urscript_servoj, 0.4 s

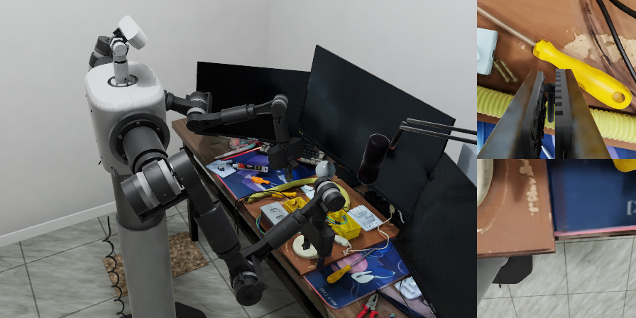R joints -70 76 99 -108 13 131 -6, 471 -416 97, -2 0 -100, 2 -100 0, 80. L joints 24 105 116 43 -26 -96 -137, 583 -12 104, 11 -22 -97, -96 -28 -5, 5. Camera -205 -1456 1307, 31 77 -56, 93 -37 0
servoj([-1.2237, 1.3234, 1.7317, -1.8803, 0.2255, 2.2788, -0.1048]) # right
rq_move(0) # right
servoj([0.4142, 1.8287, 2.0241, 0.7462, -0.4616, -1.6694, -2.3918]) # left
rq_move(238) # left

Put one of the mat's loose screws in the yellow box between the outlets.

servoj([0.4831, 1.9366, 2.0192, 0.7439, -0.4685, -1.4319, -2.4377]) # left
rq_move(255) # left
